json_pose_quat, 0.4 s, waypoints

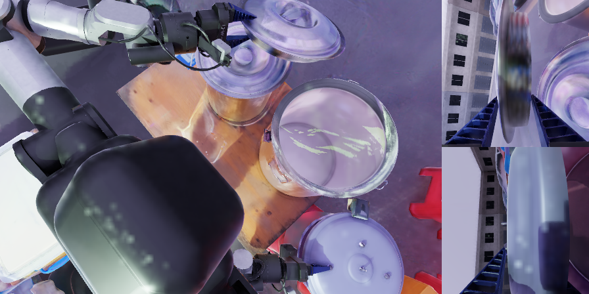R 241 -453 117, 69 -72 -4, -2 4 -100, 35. L 478 212 444, 86 -45 -23, -32 -15 -93, 50. Camera 130 -58 958, 15 17 -97, 74 -67 0
{"right": {"position": [0.241, -0.453, 0.117], "rotation": [0.260, -0.266, 0.671, -0.641], "gripper": 0.035}, "left": {"position": [0.478, 0.212, 0.444], "rotation": [0.243, -0.498, 0.605, -0.572], "gripper": 0.050}}

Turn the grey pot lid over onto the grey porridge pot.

{"right": {"position": [0.242, -0.450, 0.117], "rotation": [0.265, -0.276, 0.663, -0.643], "gripper": 0.000}, "left": {"position": [0.454, 0.089, 0.434], "rotation": [0.219, -0.350, 0.654, -0.634], "gripper": 0.008}}
